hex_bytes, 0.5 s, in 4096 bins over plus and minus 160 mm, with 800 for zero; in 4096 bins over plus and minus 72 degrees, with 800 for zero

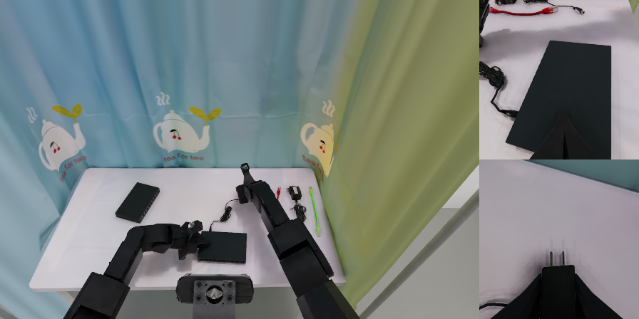R 43 879 723, -24 76 60, 93 0 37, 30. L -84 865 490, 81 54 21, 19 8 -98, 0. Camera 901, 2 70 72, 100 -3 0

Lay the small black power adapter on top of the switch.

8CF76F5BF7B8803853FFF7FF7FC801800800800FFF
